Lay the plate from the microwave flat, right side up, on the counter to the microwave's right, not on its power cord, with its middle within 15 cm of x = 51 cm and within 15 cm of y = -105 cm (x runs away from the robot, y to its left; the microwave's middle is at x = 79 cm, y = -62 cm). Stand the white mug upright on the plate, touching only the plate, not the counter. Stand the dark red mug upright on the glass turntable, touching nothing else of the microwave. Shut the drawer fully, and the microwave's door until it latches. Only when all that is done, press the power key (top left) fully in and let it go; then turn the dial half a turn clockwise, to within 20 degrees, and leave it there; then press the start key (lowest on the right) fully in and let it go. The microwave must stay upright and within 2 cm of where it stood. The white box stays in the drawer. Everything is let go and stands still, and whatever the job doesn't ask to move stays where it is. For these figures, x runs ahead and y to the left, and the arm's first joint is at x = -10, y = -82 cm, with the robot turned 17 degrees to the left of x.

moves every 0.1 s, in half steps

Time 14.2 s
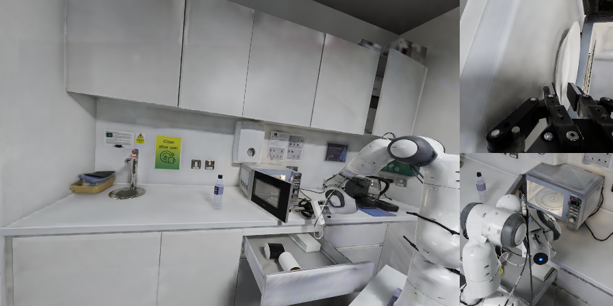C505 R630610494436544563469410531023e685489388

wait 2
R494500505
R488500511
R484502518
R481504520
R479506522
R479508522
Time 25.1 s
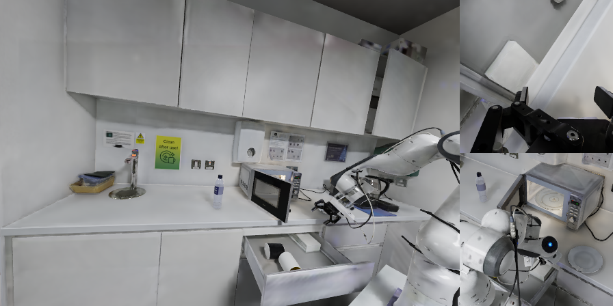C505 R651611467451582529430443543088e701485363

R336484412489438485500
R343484399494436484500
R363486379498436483500
R379486367502436482500
R406486364506442483500
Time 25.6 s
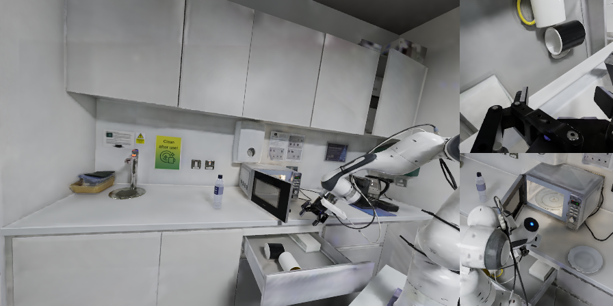C505 R625610448454588510412453509088e698485360

R427490363509448483500
R449492379508458485500
R461492395508466488500
R474492421503476492500
R483492440502482493500
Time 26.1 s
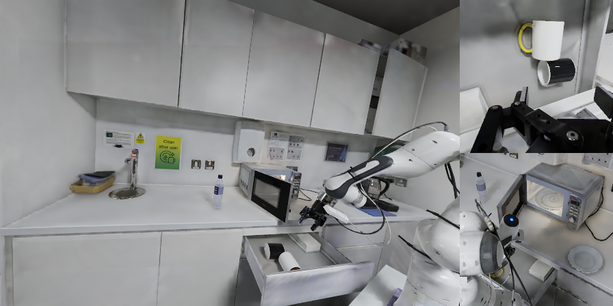C505 R615609431460591505409461483088e700485353

R491494460499490496500
R494494470497496497500
R495496477
R495496477
R494496478
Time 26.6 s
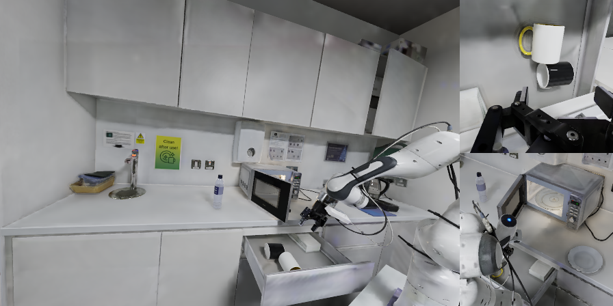C505 R615609429460592505410462481088e701486351

R494494478
R495494480
R498494486
R499496493
hold
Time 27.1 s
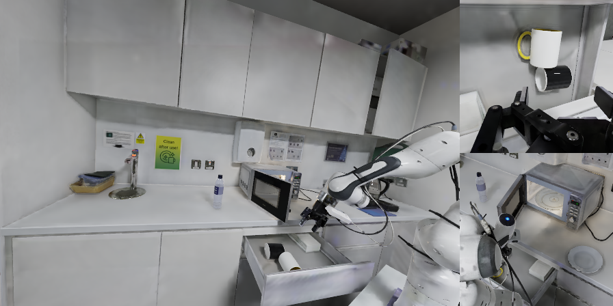C505 R615608426461592504409462481088e702486350

hold
hold
hold
R480514499498500491500
R462526497496500484500
R427546494494502473500
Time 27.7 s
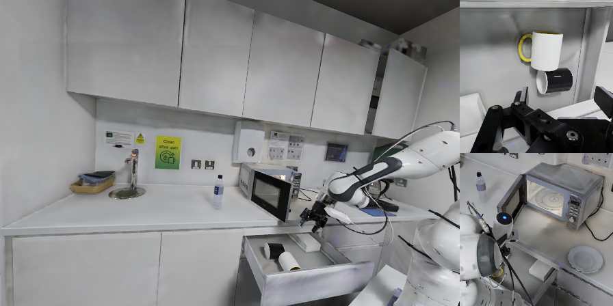C505 R613610425465594504408467481088e700486351

R398562498492502464500
R387590492491506457500
R383614487489508456500
R418630478493510466500
R450634469497510476500
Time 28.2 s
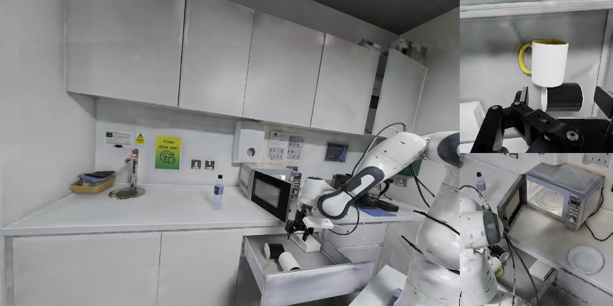C505 R600625419493600505401494484088e682486367

R479618471499510487500
R489598473502508493500
R487570477501506499500
R485550481
R483530491
